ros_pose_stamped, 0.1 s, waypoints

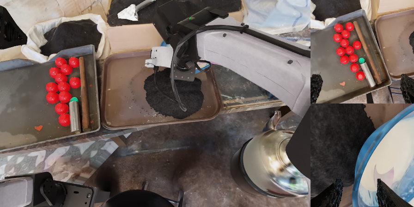R 411 5 83, 40 2 -92, 92 -2 40, 42. L 276 361 316, 49 2 -87, 1 -100 -2, 94. Camera 54 2 551, 43 14 -89, 15 -99 -8
right_pose: {position: {x: 0.4109, y: 0.0047, z: 0.0834}, orientation: {x: 0.698, y: 0.686, z: 0.155, w: 0.136}}
right_gripper: {position: 0.0419}
left_pose: {position: {x: 0.2758, y: 0.3613, z: 0.3159}, orientation: {x: -0.967, y: -0.001, z: -0.255, w: 0.010}}
left_gripper: {position: 0.0940}

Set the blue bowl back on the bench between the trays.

right_pose: {position: {x: 0.4140, y: -0.0008, z: 0.0691}, orientation: {x: 0.700, y: 0.689, z: 0.141, w: 0.126}}
right_gripper: {position: 0.0424}
left_pose: {position: {x: 0.2758, y: 0.3613, z: 0.3161}, orientation: {x: -0.967, y: -0.001, z: -0.255, w: 0.010}}
